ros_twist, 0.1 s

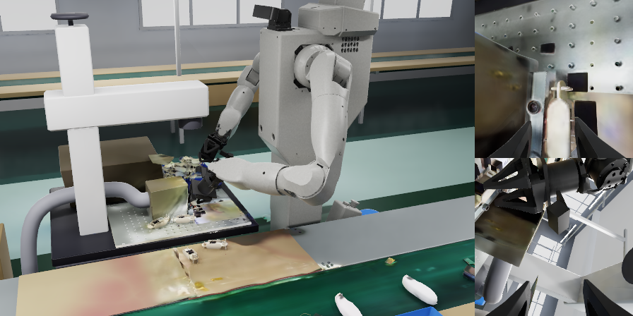R 341 -172 172, 59 80 -5, -32 30 90, 45. L 428 -38 41, 32 -56 -77, -93 -5 -35, 37. Camera 898 1690 870, -33 -88 -34, -94 35 0

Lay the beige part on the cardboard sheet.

right_twist: {linear: {x: 0.000, y: 0.000, z: 0.000}, angular: {x: 0.00, y: 0.00, z: 0.00}}
right_gripper: {position: 0.046}
left_twist: {linear: {x: -0.014, y: 0.000, z: -0.022}, angular: {x: 0.00, y: 0.00, z: 0.00}}
left_gripper: {position: 0.034}
